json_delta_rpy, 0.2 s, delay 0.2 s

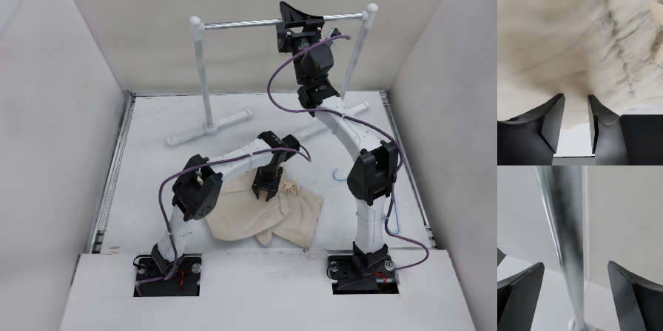R 577 -52 483, 92 12 36, 36 5 -93, 72. L 222 0 70, -2 3 -100, -32 -95 -2, 25. Camera -161 47 956, 49 0 -87, -1 -100 -1

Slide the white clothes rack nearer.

{"right": {"position": {"x": -0.2, "y": 0.3, "z": 0.0}, "grip": 0.83}, "left": {"position": {"x": 0.0, "y": 0.0, "z": -0.4}, "grip": 0.27}}
